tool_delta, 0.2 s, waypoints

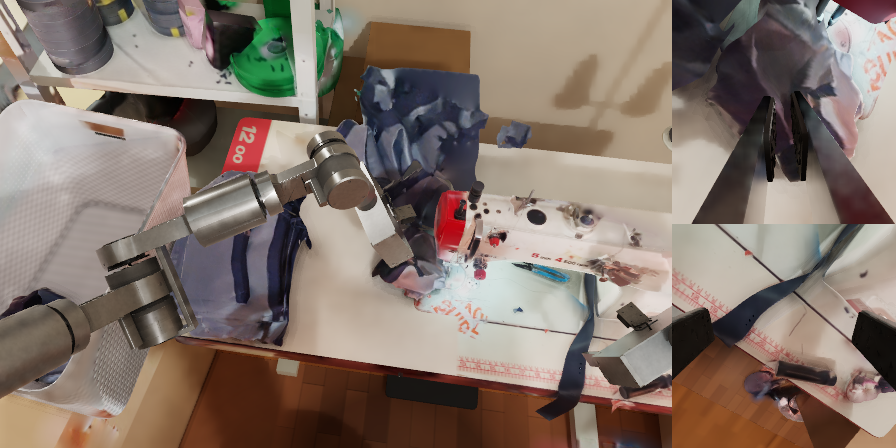R 442 819 286, 3 95 30, 86 -18 47, 94. L 125 878 486, 43 90 0, 29 -14 -95, 9. Camera 930, 0 85 52, 100 0 0

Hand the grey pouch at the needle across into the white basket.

R500500500500500500500 L489496492499499501491
